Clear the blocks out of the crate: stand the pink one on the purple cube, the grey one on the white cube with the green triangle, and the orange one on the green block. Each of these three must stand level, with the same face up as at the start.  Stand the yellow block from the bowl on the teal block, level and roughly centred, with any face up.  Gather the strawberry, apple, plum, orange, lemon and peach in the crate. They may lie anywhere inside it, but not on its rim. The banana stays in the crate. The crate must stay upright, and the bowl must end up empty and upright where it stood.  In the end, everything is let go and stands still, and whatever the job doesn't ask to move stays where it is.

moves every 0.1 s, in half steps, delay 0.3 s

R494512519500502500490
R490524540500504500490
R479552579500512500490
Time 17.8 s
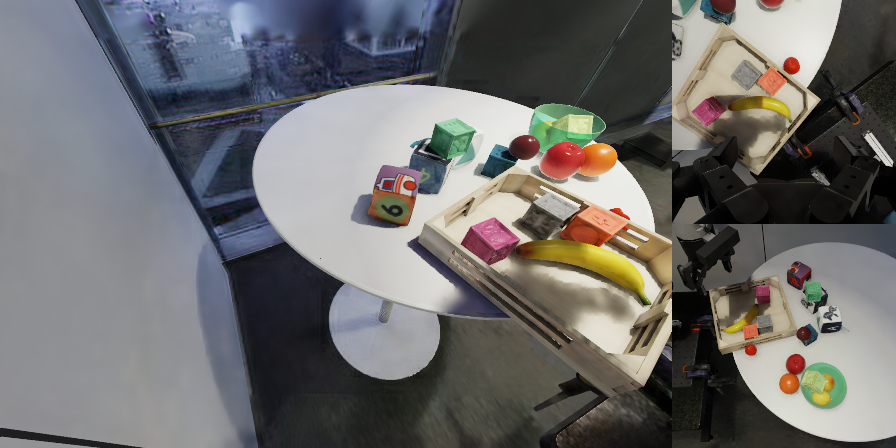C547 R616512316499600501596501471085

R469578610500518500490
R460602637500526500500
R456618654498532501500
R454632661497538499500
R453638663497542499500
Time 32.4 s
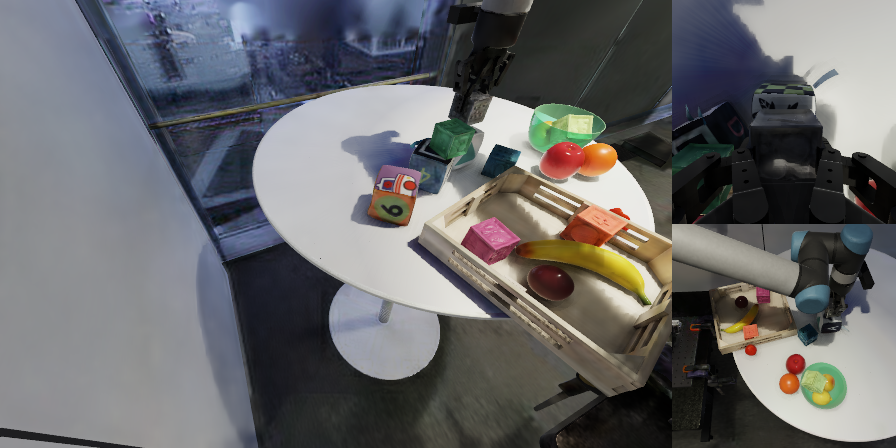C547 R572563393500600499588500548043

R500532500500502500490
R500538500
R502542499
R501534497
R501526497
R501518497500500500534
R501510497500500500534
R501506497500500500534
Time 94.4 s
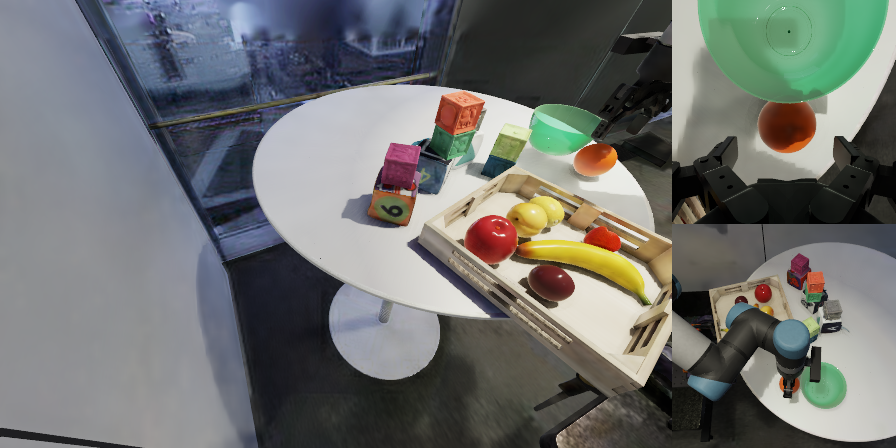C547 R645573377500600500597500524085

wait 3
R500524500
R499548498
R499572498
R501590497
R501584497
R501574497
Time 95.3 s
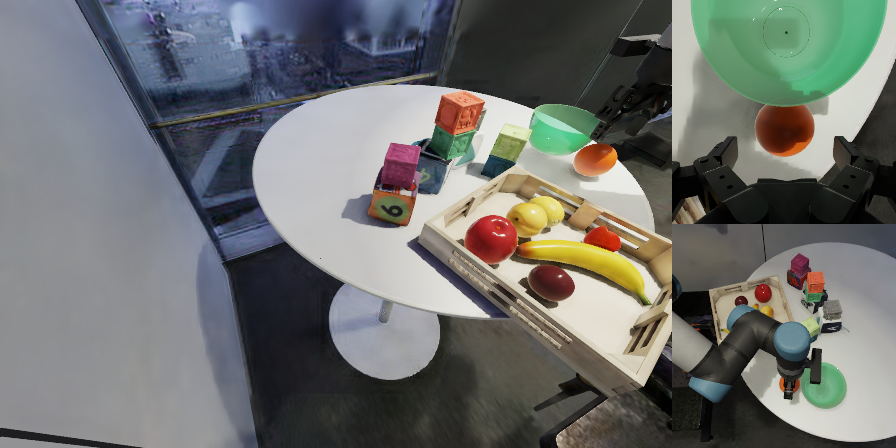C547 R645575378500600500597500524085

R499554498500500500494
R499536498500500500494
R499520498500500500488
R499510498500500500488
R499504498500500500460
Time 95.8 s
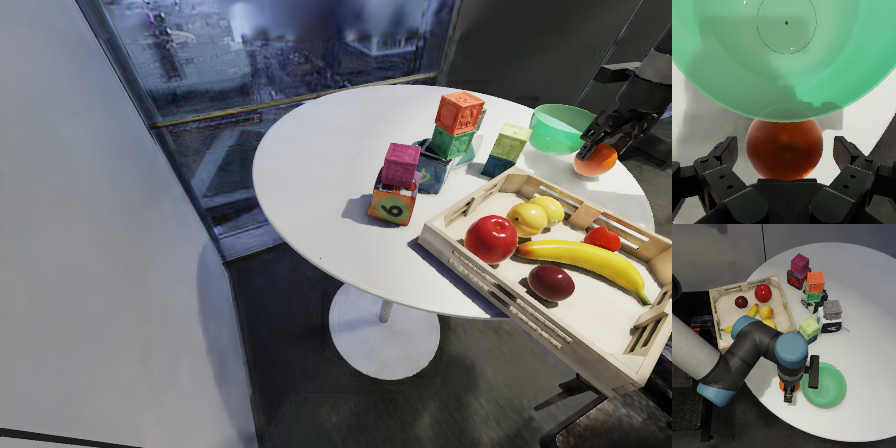C547 R645586378500600500597500524085

R499500498500500500460
R499496498500500500460
R499492498500500500460
R501462487500500500460
R507438478500500500460
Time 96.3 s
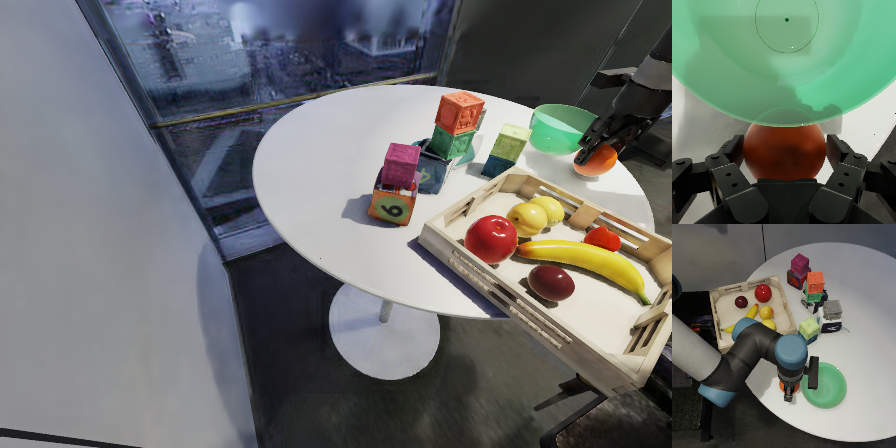C547 R645588378500600500597500524070

R485416439500496500460
R463402403500494500460
R434408365500490500490
R408420338500486500490
R390438319500482500490
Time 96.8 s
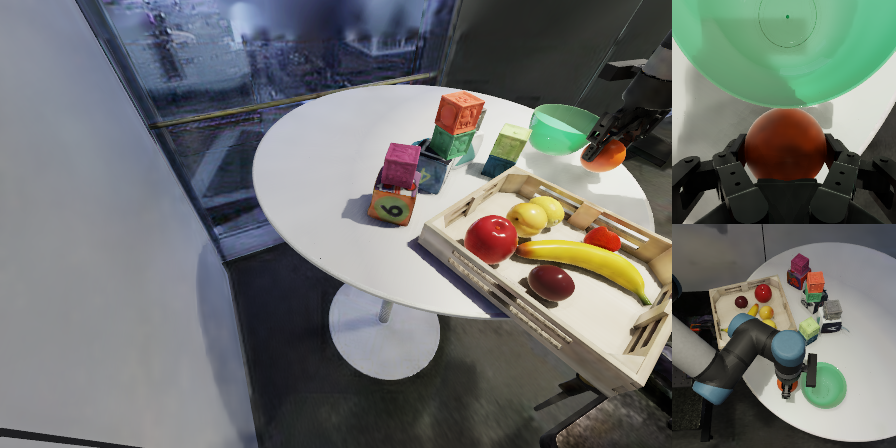C547 R645582375500600500597500524065

R381452310500480500490
R375464306500478500490
R373474302500478500490
R371482303500478500490
R371490301500478500490
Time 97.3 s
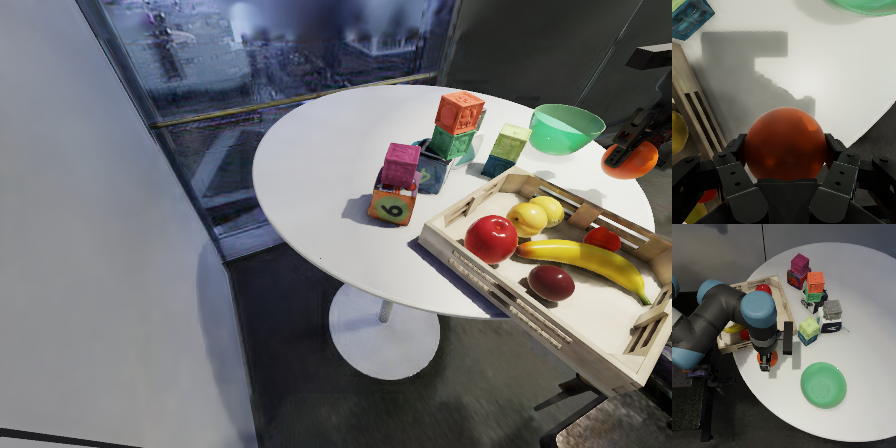C547 R632571352500600500595500531065

R371500301500478500490
R371508301500480500490
R382520320500482500490
R396530340501486502490
R422536380501490502490
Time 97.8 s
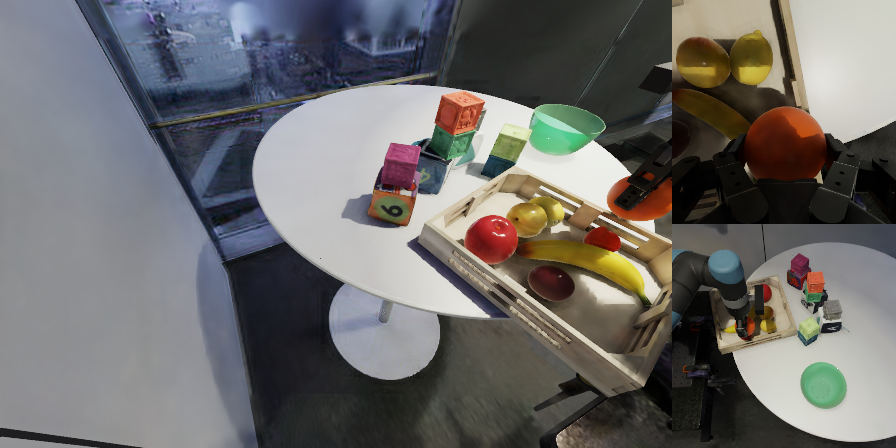C547 R613569323500600500591500541065

R446540414503492501490
R465530447
R480520469
R489512483
R495506491
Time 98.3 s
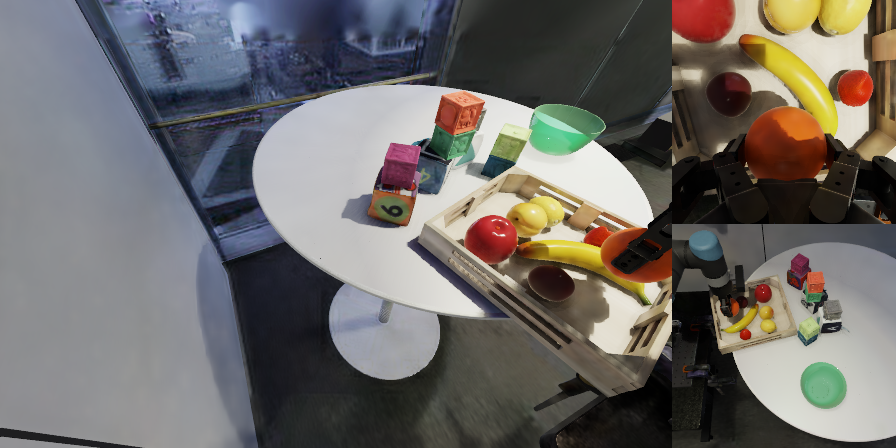C547 R599574301500600500588500547065

R496502495
hold
hold
hold
hold
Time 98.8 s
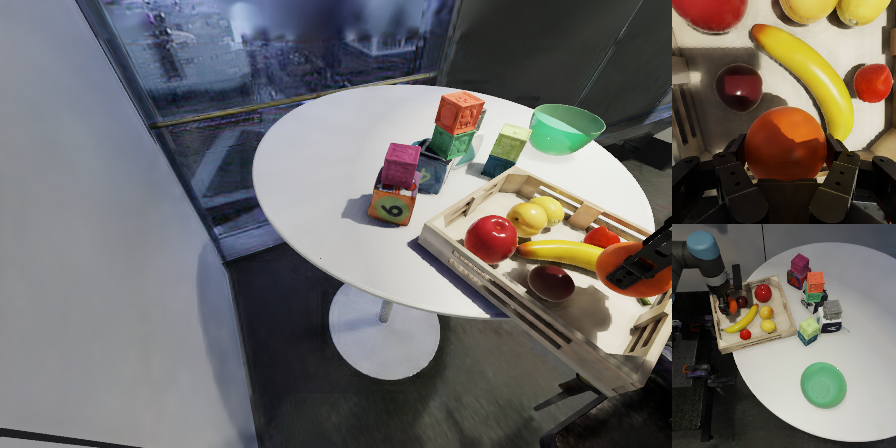C547 R597576298500600500588500548065

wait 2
R503520501
R504542500
R504556500
R504562500
R504556499
R504548499
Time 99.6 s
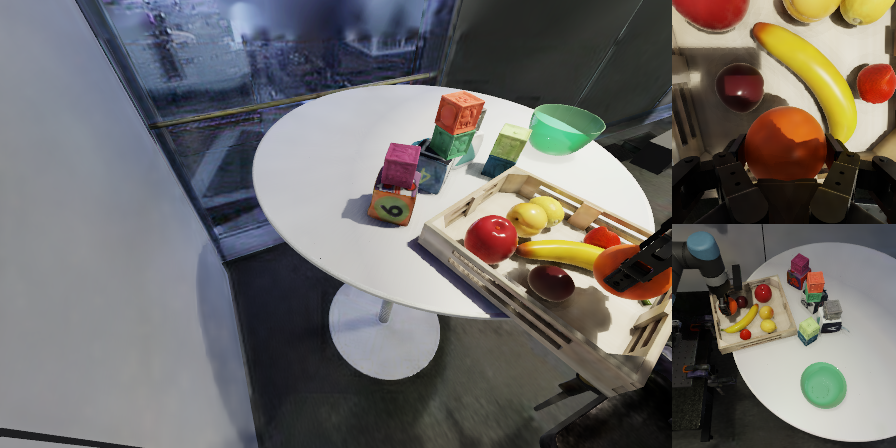C547 R597578298500600501587500548065

R504534499
R503522501
R503512501497502499519
R503506501497502499519
R503474501497502499519
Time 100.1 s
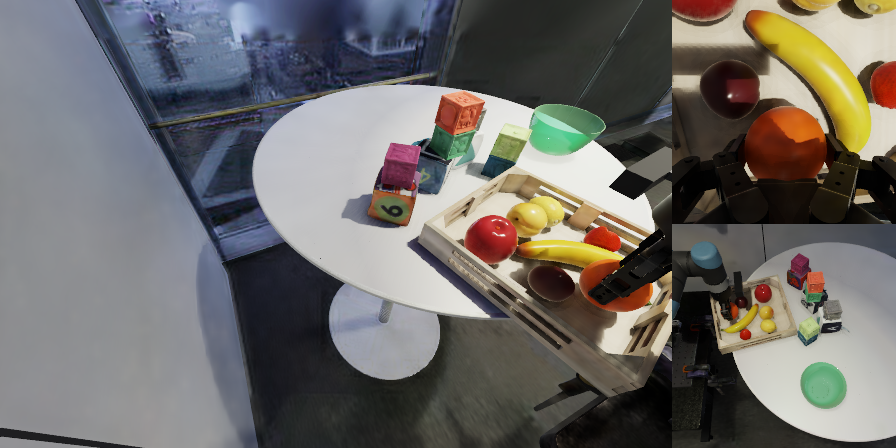C547 R597585298500600501587500549065

R503444501500500500519
R506390493500500500519
R509346484
R515328471
R517326461
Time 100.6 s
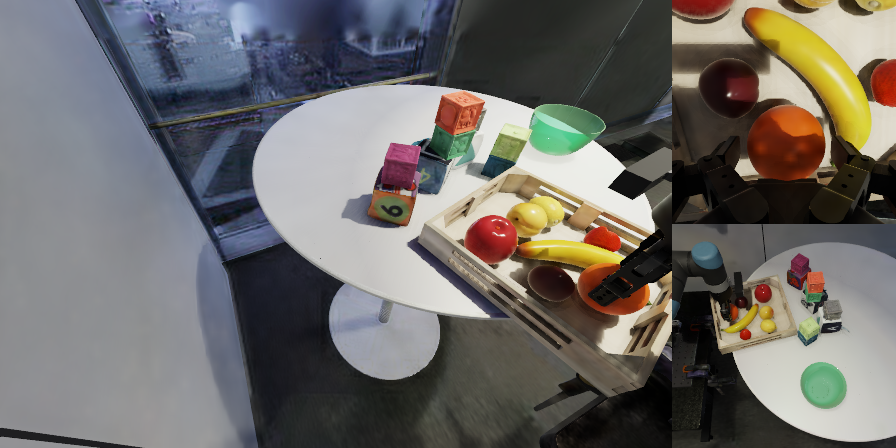C547 R597584298500600500588500548082

R519354461
R516384464
R512422474
R509452484
R505474492
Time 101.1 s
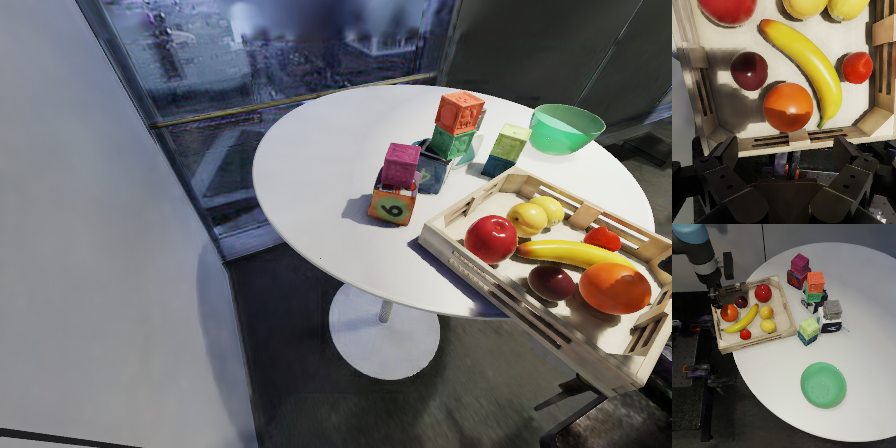C547 R599561294500600500588500548084

R504486499
R503492501
R501496502
hold
hold
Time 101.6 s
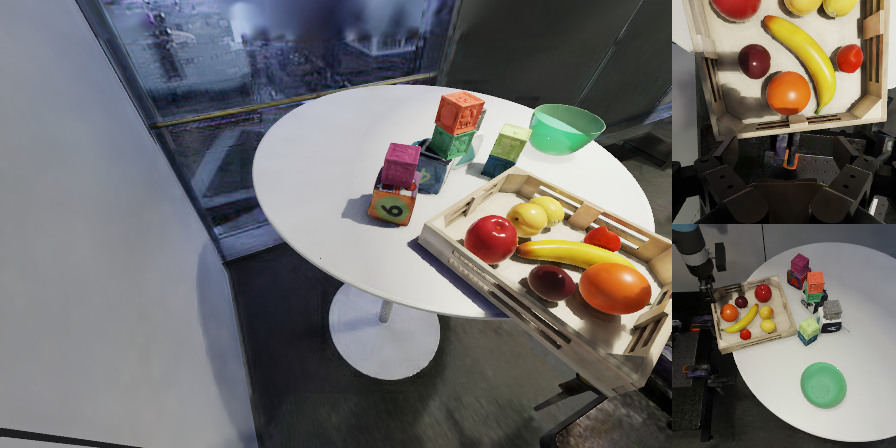C547 R600554291500600500588500548084

hold
hold
hold
hold
hold
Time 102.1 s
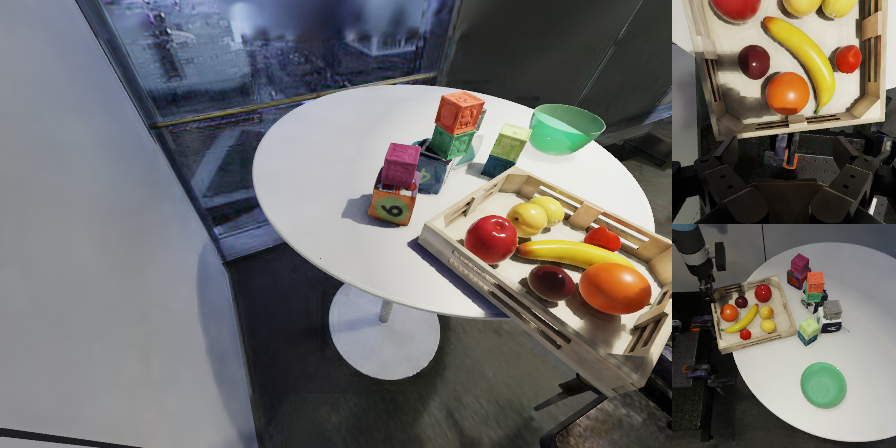C547 R600553291500600500588500548084

hold
hold
hold
hold
hold
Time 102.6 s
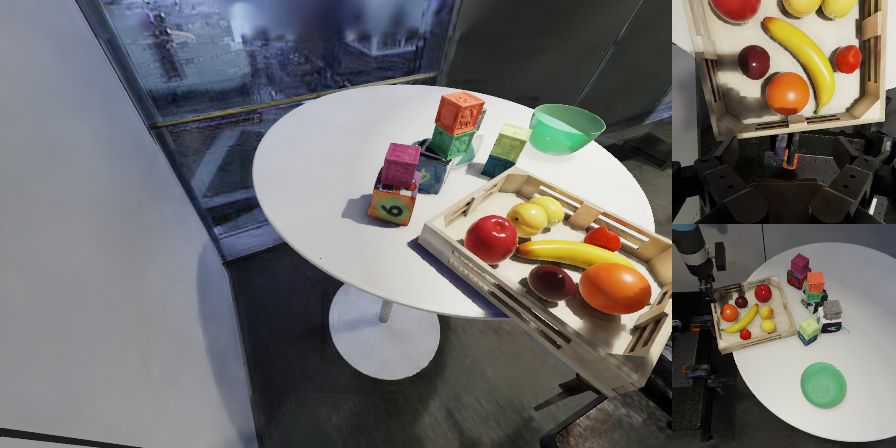C547 R600553291500600500588500548084

hold
hold
hold
hold
hold
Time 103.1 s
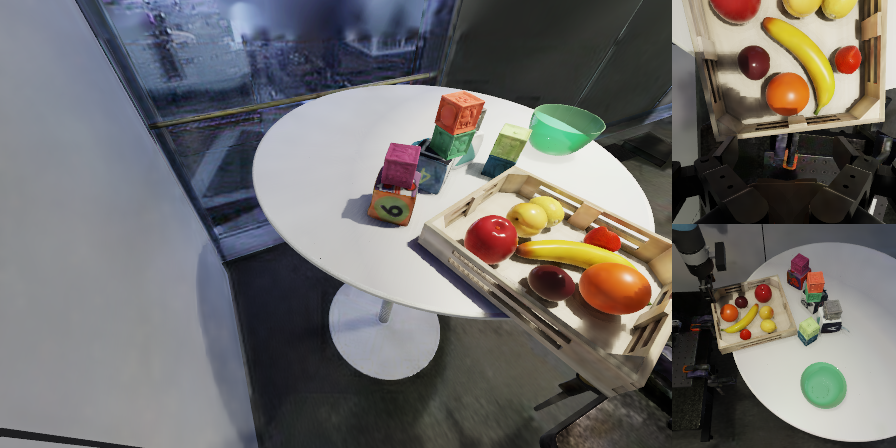C547 R600553291500600500588500548084

done
